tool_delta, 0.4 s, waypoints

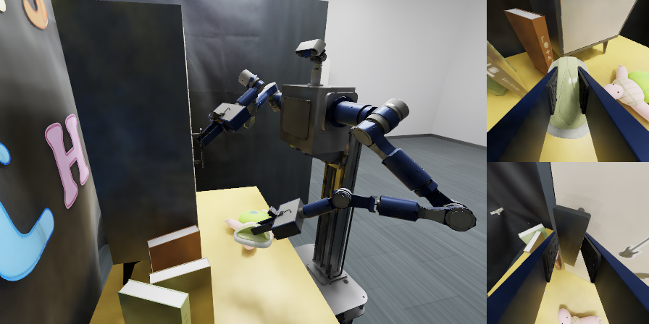R -141 215 815, -67 55 -50, -60 0 80, 29. L 47 513 715, -81 52 27, 32 0 95, 20. Camera 768, 0 34 94, 100 0 0

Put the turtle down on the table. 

R461488443522500486494 L500500500500500500494
